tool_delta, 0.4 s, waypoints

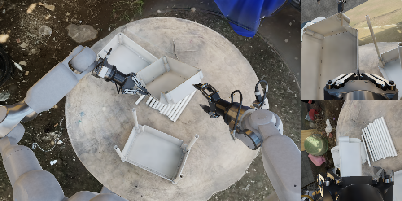R 164 892 351, -45 67 58, 37 74 -56, 87. L -2 1020 402, 83 46 -30, -49 37 -79, 2. Camera 1275, 0 94 35, 100 0 0

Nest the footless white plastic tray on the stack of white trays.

R498502494500500500501 L458488451500485503498
